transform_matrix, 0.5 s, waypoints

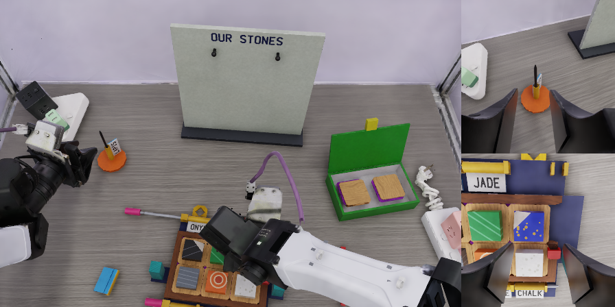R 258 -51 68, 51 -8 -85, -12 -99 2, 58. L 467 298 140, 93 -35 -11, -35 -94 -1, 35. Camera -11 2 861, 54 -1 -84, -1 -100 1
right matrix: 0.850 -0.118 0.514 0.258 -0.091 -0.993 -0.077 -0.051 0.519 0.018 -0.854 0.068; gripper: 0.058
left matrix: 0.100 -0.350 0.931 0.467 -0.046 -0.937 -0.347 0.298 0.994 -0.008 -0.110 0.140; gripper: 0.035

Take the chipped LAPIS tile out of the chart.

right matrix: 0.812 -0.144 0.566 0.267 -0.119 -0.990 -0.081 -0.043 0.572 -0.002 -0.821 0.055; gripper: 0.059
left gripper: 0.036
